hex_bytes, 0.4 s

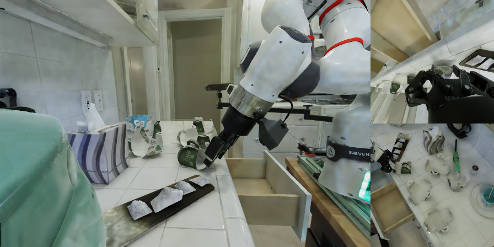R 75 207 474, -39 86 32, -61 2 -79, 62. Camera 450, -1 21 98, 100 2 0

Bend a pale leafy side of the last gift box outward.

8258048117F771F7FF796
